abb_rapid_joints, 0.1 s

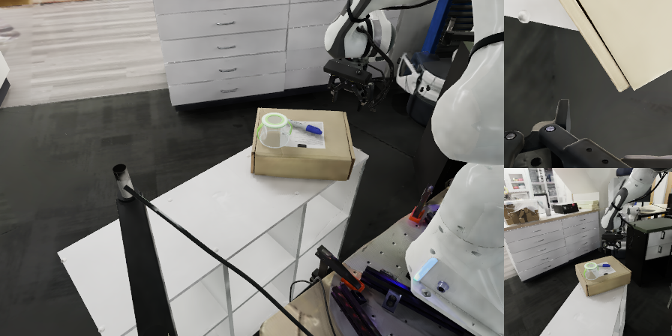R joints -33 49 1 -97 0 147 41, 555 -355 108, -1 1 -100, 96 29 -1, 87. Camera -82 502 769, 59 -43 -68, -59 -81 0
MoveAbsJ [-33.0,49.0,0.7,-97.4,0.2,146.9,40.7], vmax, fine, tool0;
g_MoveTo 87.3;

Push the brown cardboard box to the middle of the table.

MoveAbsJ [-32.1,55.1,1.0,-94.0,-0.3,150.3,40.7], vmax, fine, tool0;
g_MoveTo 87.6;
